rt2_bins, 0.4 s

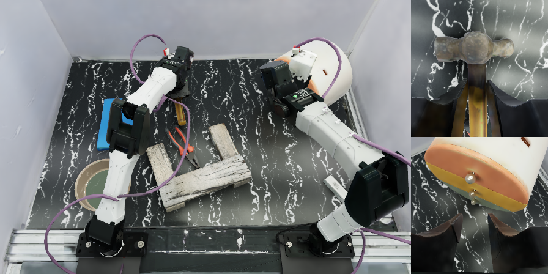R 408 -220 234, 78 -43 -45, -48 -88 1, 39. L 529 139 47, 50 12 -85, 17 -99 -4, 26. Camera -172 33 944, 50 0 -86, 1 -100 0

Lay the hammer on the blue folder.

0 128 128 128 128 128 128 144 130 128 142 126 121 128 255
